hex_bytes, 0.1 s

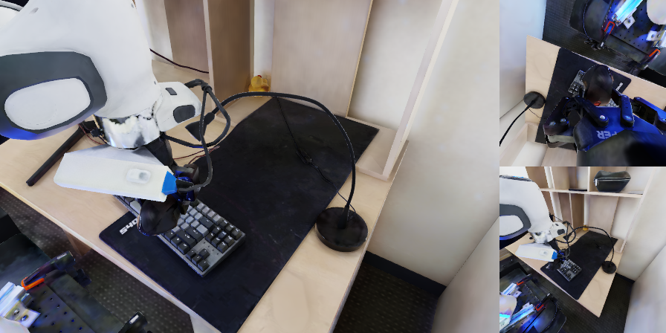R -146 407 380, 4 99 10, -97 1 22, 68. Camera 609, 0 65 76, 100 0 0

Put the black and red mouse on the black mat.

7A1892840805826830AC9
